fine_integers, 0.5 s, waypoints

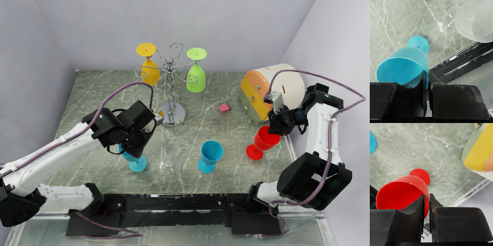R 253 -372 187, 35 39 -85, 74 -68 0, 5. L 154 129 190, 26 -21 -94, -57 -82 3, 4. Camera -124 -4 854, 52 -4 -86, -1 -100 4
25325,-37160,18699,-25870,-11371,-7298,506,15370,12935,19004,28429,-8789,4799,448

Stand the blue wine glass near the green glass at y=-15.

25330,-37158,18698,-25893,-11357,-7282,0,14734,12506,16983,28803,-8058,5347,0
